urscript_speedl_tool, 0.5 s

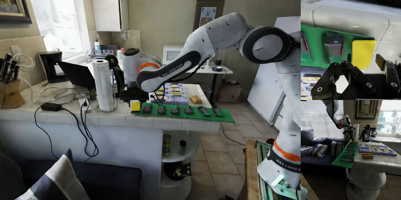R -83 420 760, -2 94 34, -100 -2 -3, 62. Camera 460, 0 45 89, 100 -1 0

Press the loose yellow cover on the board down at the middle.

speedl(in_tool([-0.009, -0.001, -0.019, -0.01, 0.49, -0.01]), a=5)
rq_move(190)
